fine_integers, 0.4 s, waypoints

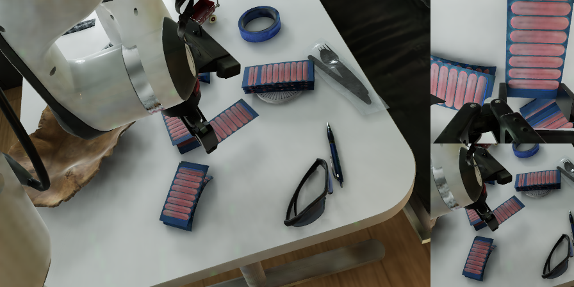R 441 67 67, 4 -4 -100, -73 -68 -1, 56. Camera -17 -219 717, 54 31 -78, 18 -95 -25
44147,6659,6706,28630,-12491,825,5608

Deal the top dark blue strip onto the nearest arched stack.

34193,9118,7343,30721,-5432,2091,4506
